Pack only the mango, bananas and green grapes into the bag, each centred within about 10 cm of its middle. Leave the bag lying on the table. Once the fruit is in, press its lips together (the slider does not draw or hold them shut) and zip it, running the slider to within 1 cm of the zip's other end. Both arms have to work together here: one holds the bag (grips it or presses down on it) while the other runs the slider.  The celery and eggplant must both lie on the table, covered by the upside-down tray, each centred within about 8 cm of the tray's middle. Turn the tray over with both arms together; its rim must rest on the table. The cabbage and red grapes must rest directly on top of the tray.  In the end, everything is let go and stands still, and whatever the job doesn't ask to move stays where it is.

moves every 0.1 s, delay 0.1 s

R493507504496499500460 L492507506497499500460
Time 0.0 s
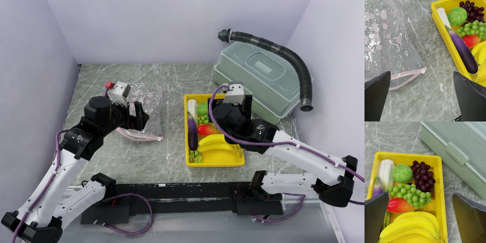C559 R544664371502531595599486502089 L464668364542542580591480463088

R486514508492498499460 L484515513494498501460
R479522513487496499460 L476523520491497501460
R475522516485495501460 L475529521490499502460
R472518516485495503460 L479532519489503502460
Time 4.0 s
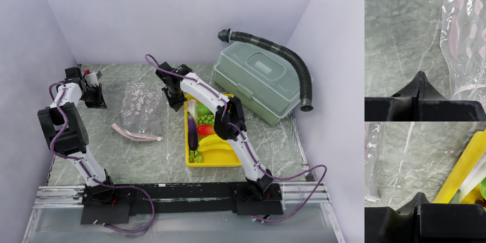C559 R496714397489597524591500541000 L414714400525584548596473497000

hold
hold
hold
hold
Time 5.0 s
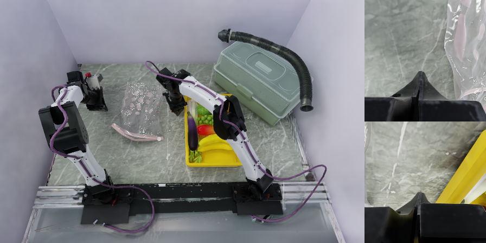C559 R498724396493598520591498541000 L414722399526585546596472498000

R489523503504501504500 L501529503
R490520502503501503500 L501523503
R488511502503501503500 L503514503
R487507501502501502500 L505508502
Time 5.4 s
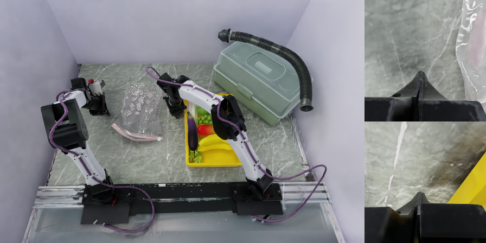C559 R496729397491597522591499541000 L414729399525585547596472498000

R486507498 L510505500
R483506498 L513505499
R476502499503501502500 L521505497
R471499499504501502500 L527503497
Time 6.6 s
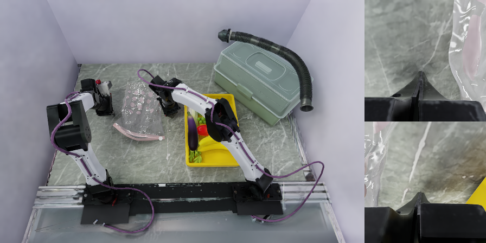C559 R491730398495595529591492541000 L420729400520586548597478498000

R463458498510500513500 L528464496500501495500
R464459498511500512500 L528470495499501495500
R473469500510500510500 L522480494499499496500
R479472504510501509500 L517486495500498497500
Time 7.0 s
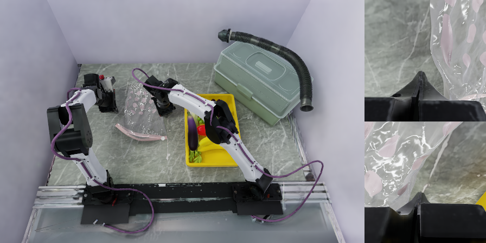C559 R483726396489594532590496543000 L427723400523585547597475496000

R480473507511501509500 L515488497501497497500
R482474507510501508500 L513489497502497498500
R483475506510499507500 L511491496502496499500
R485477505509498506500 L508493495502495499500
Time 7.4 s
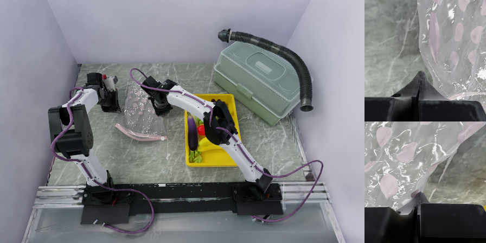C559 R479725397484592536590498544000 L430721399525585546596473498000

R487477506509496506500 L505495494502494500500
R489478506509495505500 L502495495502493500500
R492479505508496505500 L500494497502494501500
R493478503507497504500 L500494499503496501500
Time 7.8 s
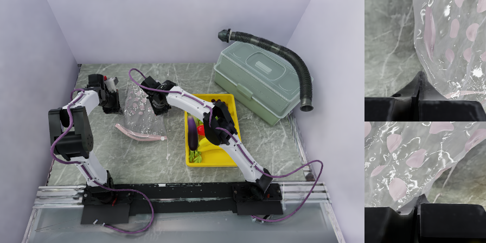C559 R477725398482591538589499546000 L432722397524585546596472502000

R494478502506498504500 L501494500503497501500
R494477502506499504500 L501494500503497501500
R494477502506499504500 L501494500502498501500
R494478501505499504500 L501494500502498501500
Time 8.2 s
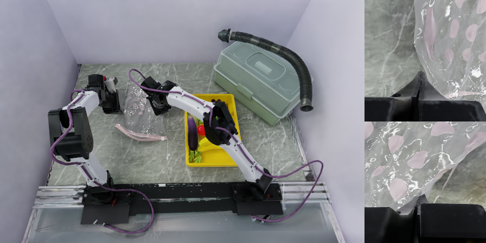C559 R477724398480590539588499548000 L432721397523585547596472503000

R495483501504499503500 L500496501
R498493501
R501503501
R503509500 L500502499
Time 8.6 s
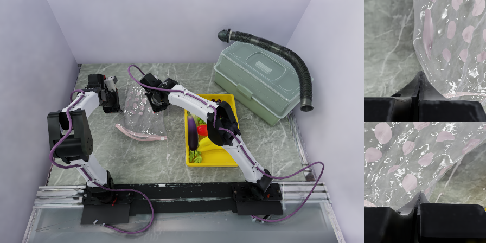C559 R475718398475587543587501549000 L432720398522584549596473504000

R503508500
R503507500
R502507499
R502507499
R502507499
R502507499
R502507499
R502507499
R502507499
R502507499
R502506499
R502505499
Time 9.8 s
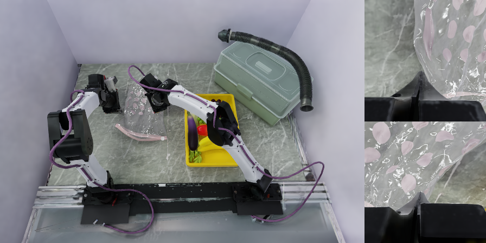C559 R475718398476587543587500549000 L432720398522584549596473504000

R502503500
hold
hold
R499499502501498501500 L500501499500498500500
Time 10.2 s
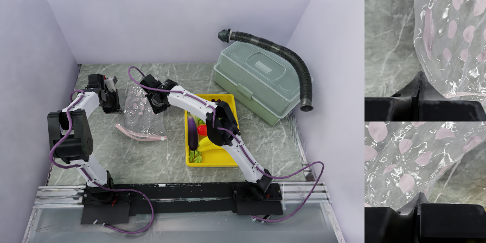C559 R476720398477588542587500549000 L432720398522584549596473504000

R498499503502496501500 L499501497500497500500
R497499504503493502500 L498501496500495500500
R493494507505491504500 L497498496501493500500
R489489509506489506500 L496495498502491501500
R487482511507488509500 L496492499503490501500
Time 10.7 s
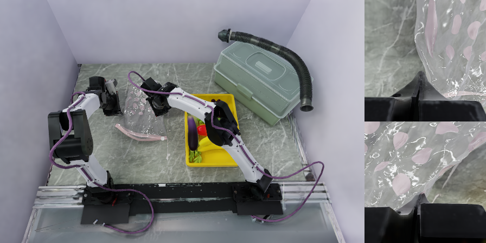C559 R477725397479589540584496554000 L432722395520586548596472508000

R485477513508487510500 L495492499503490501500
R485474513508487511500 L495493499503489501500
R484468515509486512500 L494495498502489501500
R483464515509485513500 L495495497502488501500
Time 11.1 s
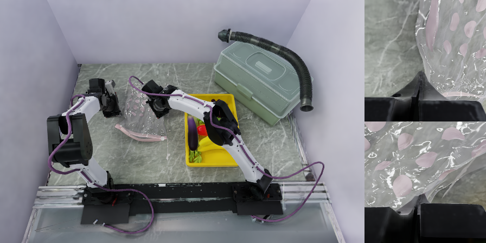C559 R476729398474589539579496562000 L431722394517585549595473515000

R482463515509484514500 L495494497502487501500
R482463516510483514500 L495494497502486501500
R481463516510482515500 L494494497502486501500
R480463516510481515500 L494494498503485501500
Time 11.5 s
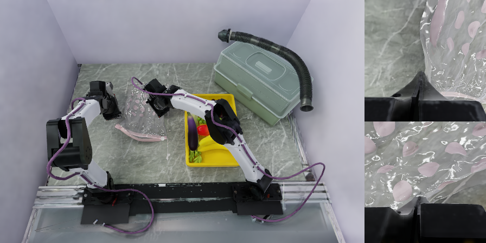C559 R475729401464586537569498572000 L431721391510586551593473526000

R479462516510480516500 L494495497502485501500
R478462516510479516500 L494495496502484501500
R478462515510478516500 L494494497503483501500
R477462515510477517500 L494495496502482501500
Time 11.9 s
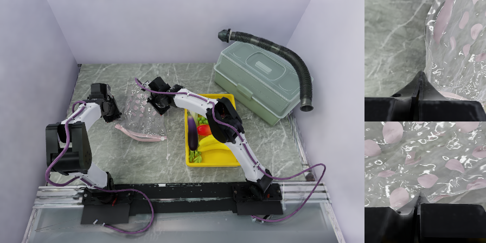C559 R473729404453582533557500582000 L431721389504586552589473537000

R476464515509476517500 L494495496502482501500
R476466515509476517500 L494495497502481501500
R475469515508475517500 L494496496502480501500
R473471517508474518500 L494496495502480502500
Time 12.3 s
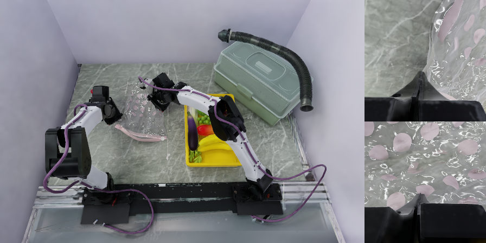C559 R471726407442577526543502590000 L431721387498585552584473547000

R471473517507473518500 L494496496502480502500
R473477514506475517500 L493496496502481502500
R476479510505478515500 L492497496501482502500
R480480505503480513500 L492498495500484502500
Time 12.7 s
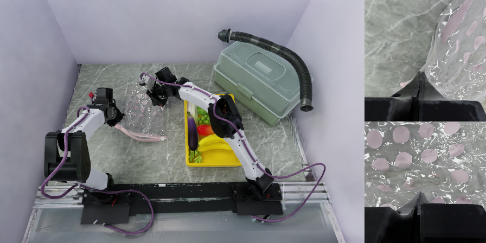C559 R465725413428568515522502597000 L431721386489584552575473560000

R481480503502481512500 L493498495500485502500
R483480503502481512500 L494499494499486502500
R485481502501482511500 L494499493499486502500
R489483499501486509500 L493499494499489502500
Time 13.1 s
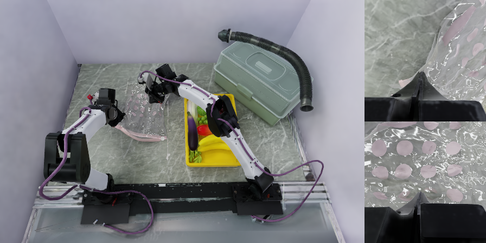C559 R462724415423563507510501599000 L431720386484584551569472567000

R492484497500489508500 L492499495499492502500
R495484494500492506500 L492499495499494502500
R494482495500494506500 L493499495499495502500
R494482498501495506500 L493499496499496503500
